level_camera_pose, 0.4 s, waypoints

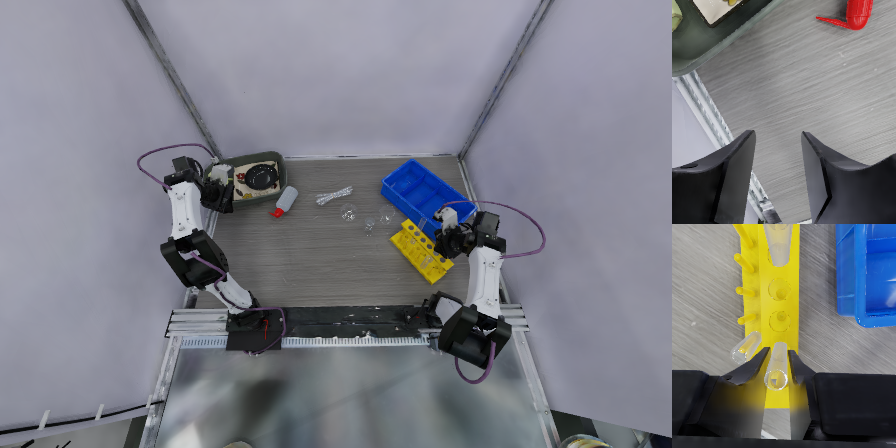R 329 833 380, -35 77 53, 83 -1 56, 15. L -418 779 523, 18 87 46, 93 1 -38, 40. Camera 966, -2 87 50, 100 3 0
R582708345465577553583499556015 L395695381518587546593501462040

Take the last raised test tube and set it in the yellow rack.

R582709345463576553582500557035
